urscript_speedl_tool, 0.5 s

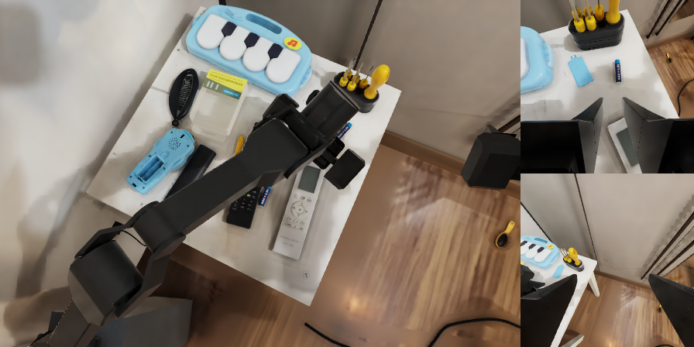R 332 462 173, 9 62 78, 99 -1 -11, 86. L 112 689 256, 36 84 40, 73 1 -69, 22. Camera 762, 0 96 26, 100 0 0

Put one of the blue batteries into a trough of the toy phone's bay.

speedl(in_tool([0.000, 0.000, 0.000, 0.00, 0.00, 0.00]), a=5) # right
rq_move(0) # right
speedl(in_tool([0.007, 0.029, 0.043, 0.00, 0.00, -0.01]), a=5) # left
rq_move(185) # left
